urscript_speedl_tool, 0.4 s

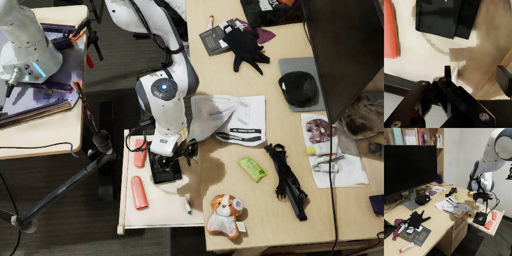R -46 1023 385, 8 97 -24, 91 3 42, 60. Camera 1071, 0 89 46, 100 1 0

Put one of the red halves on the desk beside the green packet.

speedl(in_tool([0.053, -0.133, 0.029, 0.04, 0.09, 0.12]), a=5)
rq_move(81)
